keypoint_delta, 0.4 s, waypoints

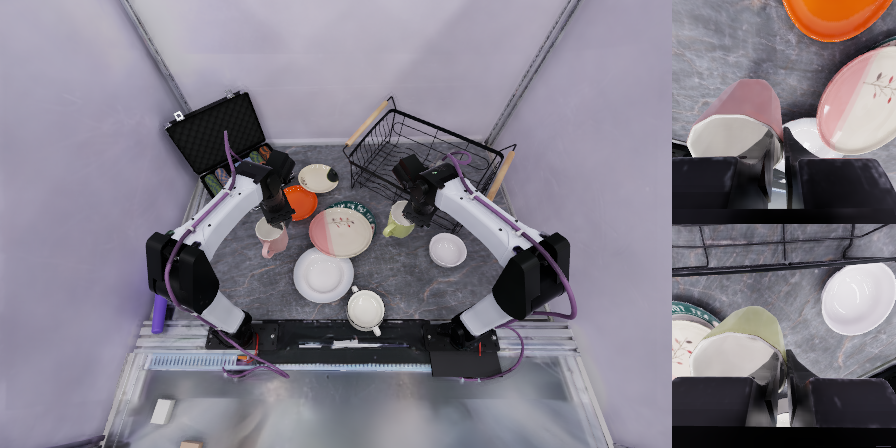R 211 702 401, 27 91 32, 79 -1 -62, 7. L -175 708 403, -9 97 23, 90 -2 43, 7. Camera 851, -2 87 49, 100 3 0

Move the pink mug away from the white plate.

R500504501506500494495500503 L498497498494500501506500507
